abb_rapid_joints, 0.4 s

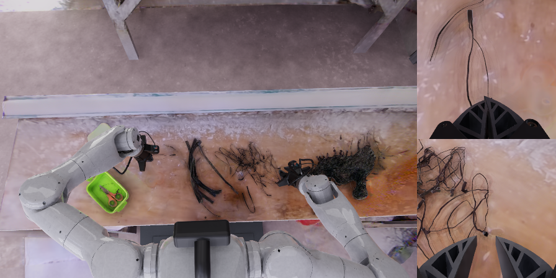R joints 22 20 -57 -117 57 28 8, 322 -352 43, 52 24 -82, 42 -91 0, 21. L joints 0 -34 27 -97 -31 29 -49, 392 216 44, 0 -20 -98, -100 -3 1, 1. Camera 42 -8 1271, 33 -2 -94, -3 -100 1
T_ROB_R: MoveAbsJ [22.4,20.1,-56.8,-116.6,56.8,28.1,7.9], vmax, fine, tool0;
T_ROB_R: g_MoveTo 21.5;
T_ROB_L: MoveAbsJ [0.0,-33.8,27.4,-96.6,-30.8,29.5,-48.6], vmax, fine, tool0;
T_ROB_L: g_MoveTo 0.9;

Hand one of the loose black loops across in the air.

T_ROB_R: MoveAbsJ [22.5,20.0,-56.8,-116.6,56.8,28.1,7.9], vmax, fine, tool0;
T_ROB_R: g_MoveTo 20.8;
T_ROB_L: MoveAbsJ [1.0,-32.6,24.5,-97.4,-28.9,30.6,-50.6], vmax, fine, tool0;
T_ROB_L: g_MoveTo 0.0;
